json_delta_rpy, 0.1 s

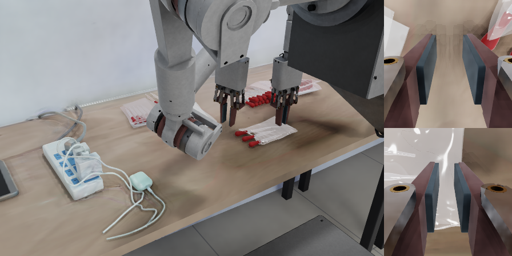R 315 -119 29, -1 1 -100, -2 -100 -1, 12. L 383 26 42, 4 0 -100, -93 -35 -4, 21. Camera -372 612 569, 74 -45 -50, -53 -85 -1

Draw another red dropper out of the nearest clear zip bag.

{"left": {"position": {"x": -21.5, "y": -0.1, "z": 4.8}, "rotation": {"roll": -0.8, "pitch": 0.0, "yaw": -5.6}, "grip": 0.29}}
